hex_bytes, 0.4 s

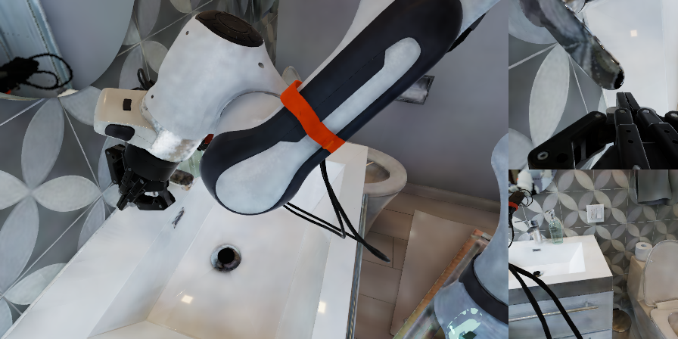R -210 387 360, -55 83 7, 70 51 -50, 0. Camera 644, 0 66 75, 100 0 0

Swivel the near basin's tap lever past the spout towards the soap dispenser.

8007FE7FD800800800FFF
